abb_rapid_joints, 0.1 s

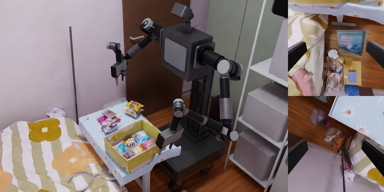R joints 131 -65 -106 -115 51 141 -77, 338 -338 185, 1 0 -100, 89 45 1, 70. L joints -116 -57 112 -114 -53 110 47, 494 441 188, 9 -19 -98, -99 -9 -7, 76. Camera 1212 1303 1316, -46 -69 -56, -83 56 0
T_ROB_R: MoveAbsJ [130.9,-64.7,-105.6,-114.6,51.0,140.7,-77.4], vmax, fine, tool0;
T_ROB_R: g_MoveTo 69.9;
T_ROB_L: MoveAbsJ [-116.1,-56.6,111.6,-113.5,-52.5,109.8,46.7], vmax, fine, tool0;
T_ROB_L: g_MoveTo 76.0;

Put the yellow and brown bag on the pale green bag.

T_ROB_R: MoveAbsJ [130.7,-64.1,-105.1,-114.6,51.3,140.6,-77.8], vmax, fine, tool0;
T_ROB_R: g_MoveTo 69.6;
T_ROB_L: MoveAbsJ [-116.2,-56.9,111.8,-113.5,-52.5,109.7,46.4], vmax, fine, tool0;
T_ROB_L: g_MoveTo 75.6;
